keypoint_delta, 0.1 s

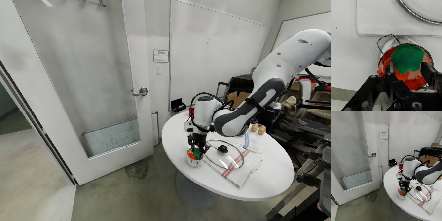R 184 504 446, 1 100 -2, 65 -2 -76, 45. Camera 577, 0 45 89, 100 -1 0

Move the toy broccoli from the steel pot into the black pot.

R496520502523498474470501537
